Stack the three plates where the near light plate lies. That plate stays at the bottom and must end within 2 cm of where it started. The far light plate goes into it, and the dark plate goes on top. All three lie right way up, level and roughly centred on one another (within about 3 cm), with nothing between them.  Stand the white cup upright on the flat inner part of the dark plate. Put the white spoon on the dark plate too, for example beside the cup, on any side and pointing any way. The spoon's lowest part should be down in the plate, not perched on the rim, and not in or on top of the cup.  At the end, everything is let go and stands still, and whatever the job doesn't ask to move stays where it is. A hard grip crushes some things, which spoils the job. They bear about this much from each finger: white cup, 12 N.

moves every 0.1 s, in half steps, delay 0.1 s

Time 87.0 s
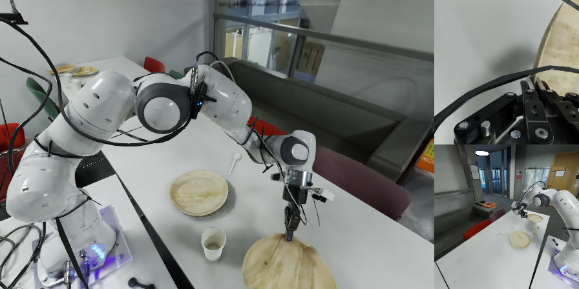C538 R561664334483570431485429431005e470557365

R501506502
R501506502
R500506500
R501506502
R502506501
R502504501
hold
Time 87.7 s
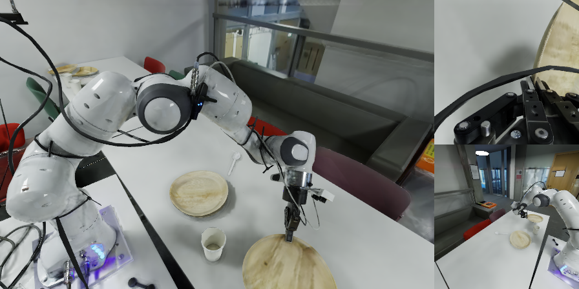C538 R561664334483570431485429432005e470557365

hold
hold
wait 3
R495478503500504500495
R494454508
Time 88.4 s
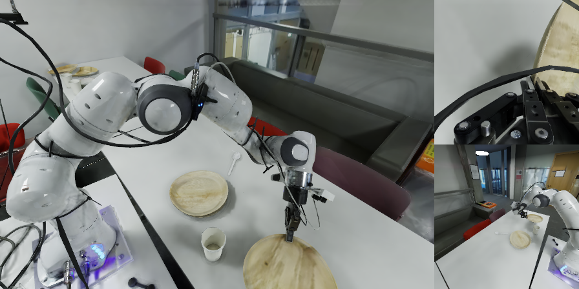C538 R561664334483570431485429432005e470557365

R472422541500518500495
R449396574502532499495
R421402616501546498495
R406418643501556496495
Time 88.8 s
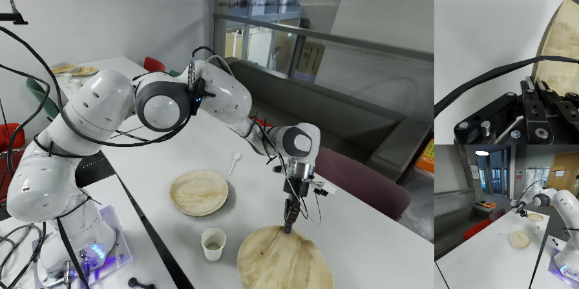C538 R557655339475569432479428434005e469556366

R397450656499562496495
R396474654497564497495
R399492649497564497495
R406504645495566497495
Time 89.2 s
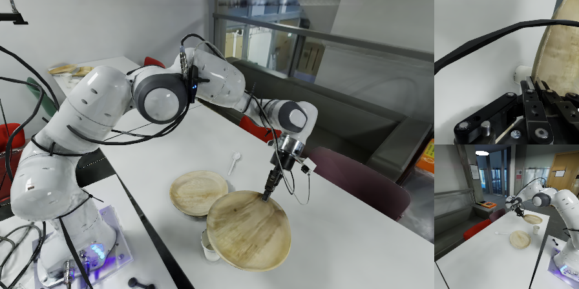C538 R541647363456570443461429442005e466555371

R408512645495568497495
R407516647493568498495
R412528642493566498495
R414536635491564498495
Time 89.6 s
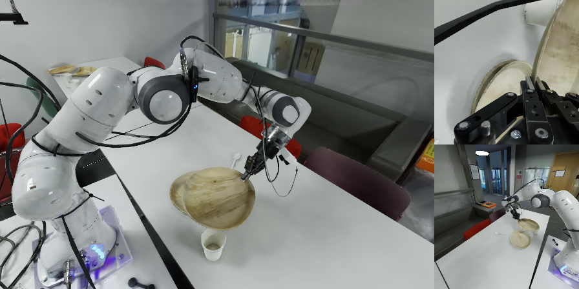C538 R526648386440570461444429458005e466557374

R429576608491556498495
R441614580492548500495
R462630545493532498495
R477632521493522498495
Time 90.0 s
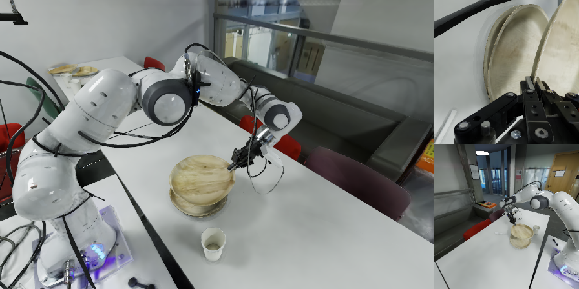C538 R516657403431569476437427473005e466560376

R489602507495514495495
R497574503497510495495
R501540504497508495495
R503518503497508495495
